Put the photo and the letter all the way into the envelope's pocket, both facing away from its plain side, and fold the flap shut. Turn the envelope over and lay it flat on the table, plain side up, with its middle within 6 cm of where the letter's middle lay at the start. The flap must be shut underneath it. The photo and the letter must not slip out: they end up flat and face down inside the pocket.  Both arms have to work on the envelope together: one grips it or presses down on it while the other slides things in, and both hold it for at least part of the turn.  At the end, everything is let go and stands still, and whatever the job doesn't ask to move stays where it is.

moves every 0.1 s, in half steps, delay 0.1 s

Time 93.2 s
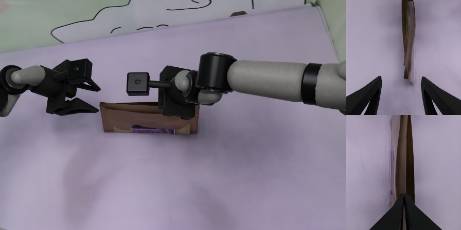C568 R494745354462592505502496600002e577657316 L461746358574567496498497400048e427671280

R504496503 L523516494
R502496502 L521514494
R502496502 L519512493
R502498500 L519512493
R502496500 L519512495
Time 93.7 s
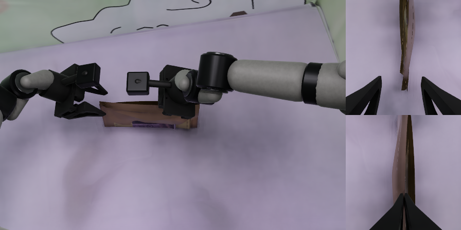C568 R494745354462592505502496600002e577656316 L465749357574567496498497400048e427672280

R502496500 L517512495
R504496503 L513508494498502500494
L509506493498502500494
R500498500 L507502495498502500488
R500498498 L507500497500502500488
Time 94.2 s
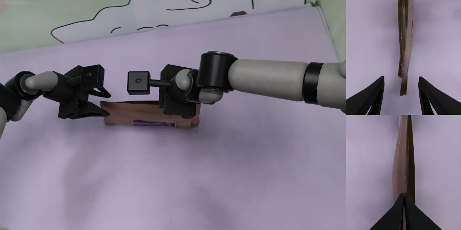C568 R495745355462592505502496600002e577656316 L466750357574567496498496400040e427672280

L507500495500502500488
L504500499500502500488
R496498497 L504500501500500500488
R496498497 L502498500500500500488
R496498499500500500504 L502498500500500498490
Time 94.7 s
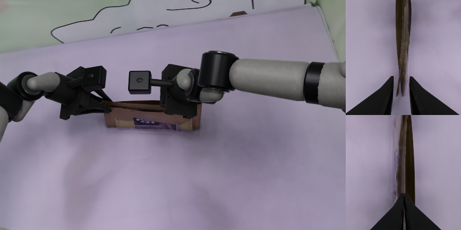C568 R495745355462593505502496600001e577656316 L467750356574567495497496400017e427672280

L504498501500502498492
L502500498500502500492
L504498501500500498495
L502500500500500500495
L500500500500500500504
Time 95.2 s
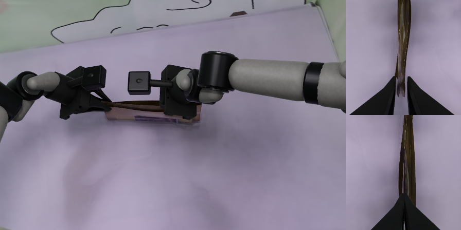C568 R495745354463593504502496600000e578655316 L467750356574568495497496400014e427672280

R510498500508496501500 L511498496508496499500
R521496497518492501500 L522496492516492499500
R524494492522488502500 L529496487522492500500
R524494492522490502500 L525496486522490500500
R523496494522490502500 L524494488522490500500
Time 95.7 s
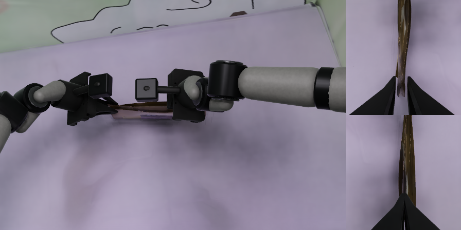C568 R500744353462592512498486599000e582654314 L471750354574567506502507400014e424670276

R523496494524488502500 L524494488522490502500
R523496494524488504500 L524494488522490502500
R523496494524488504500 L525496486522492502500
R523498494522488504500 L527498486522492502500
R525500494522490504500 L529498487522492502500
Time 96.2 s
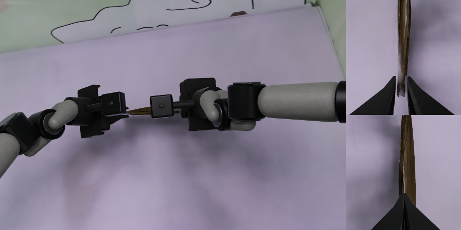C568 R506744352459587526490467594000e588651310 L477749352572565526511526404014e421667270

R517500495514494502514 L520500489512494502500
R505500497506498501514 L509500493
R500498500502498500510
L493500503
R504500503 L493500503
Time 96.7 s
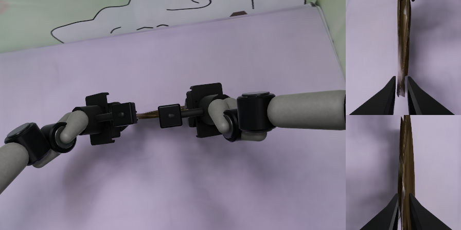C568 R508744351457585531487461591013e590650309 L481748350571563532513533407014e421666268

R504500503 L496500501
R515482493
R523464486
R524460488
R522470490498504498500
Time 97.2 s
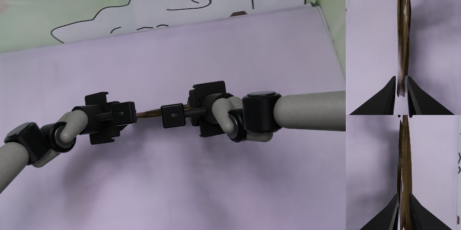C568 R509739350456584532486458590013e592647306 L481748351570563533513534407014e421666268

R520480489494504497500
R518482491494504497500
R519486495496504497500
R515490493496504497500
R514494492496504497500
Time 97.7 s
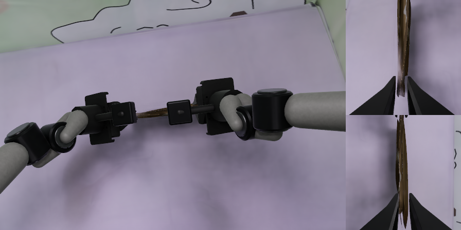C568 R512733349457585532488459591013e595642303 L481748350570563533513533407014e421666268

R514494492496504497500
R513494494496504497500
R513494494494502497500
R511496494
R507498495
